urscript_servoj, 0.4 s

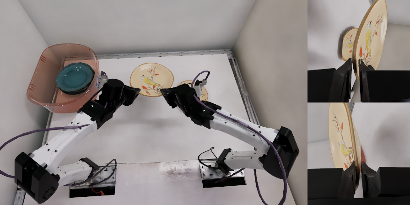R joints 46 72 51 -9 25 94, 312 -45 244, 85 26 -45, -37 -30 -88, 7. L joints -38 69 57 -21 -11 -85, 312 81 257, 78 -31 -54, 40 -40 82, 9. Camera -133 32 940, 49 -3 -87, -6 -100 0
servoj([0.7964, 1.2578, 0.8909, -0.1520, 0.4288, 1.6336]) # right
rq_move(233) # right
servoj([-0.6599, 1.1999, 0.9874, -0.3619, -0.1851, -1.4865]) # left
rq_move(228) # left

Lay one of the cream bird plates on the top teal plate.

servoj([0.7952, 1.2573, 0.8918, -0.1538, 0.4208, 1.6228]) # right
rq_move(255) # right
servoj([-0.6626, 1.2085, 0.9543, -0.3123, -0.1810, -1.5104]) # left
rq_move(255) # left
